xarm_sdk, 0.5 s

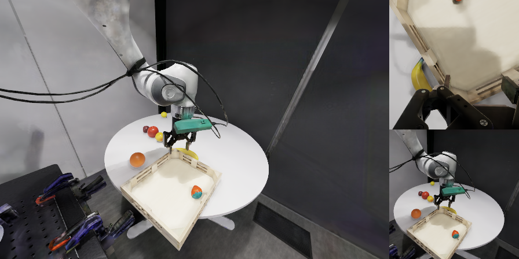R 534 -137 122, -4 -1 -100, -90 44 3, 73. Camera 194 -424 476, 74 48 -47, 58 -80 11
arm.set_servo_cartesian([534.5, -136.8, 122.0, 178.2, -1.5, -116.1])
arm.set_gripper_position(742)

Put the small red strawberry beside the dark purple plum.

arm.set_servo_cartesian([493.0, -269.0, 96.2, 180.3, 0.3, -114.3])
arm.set_gripper_position(748)
